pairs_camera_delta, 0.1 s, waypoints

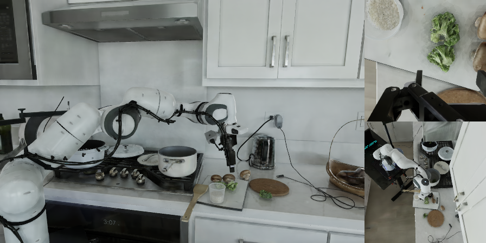R 222 215 1072, 10 98 16, 2 -16 99, 73. Camera 498, 1 -99 -16

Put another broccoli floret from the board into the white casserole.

position x=+1 y=+12 z=+3 rotation rx=-0.1 ry=-0.6 rz=-0.2 grip=-1
